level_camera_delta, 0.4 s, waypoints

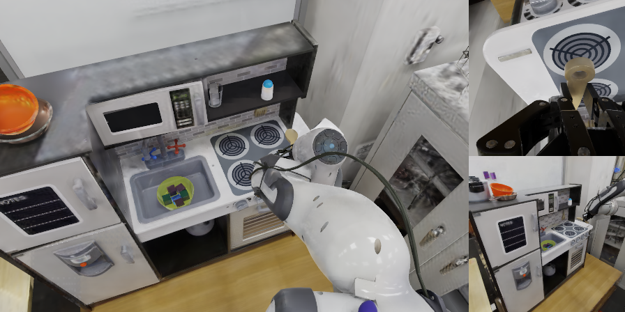R 180 770 595, -2 82 58, -100 0 -4, 20. Camera 867, -1 79 61, 100 1 0

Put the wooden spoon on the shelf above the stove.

R441372456499493500480
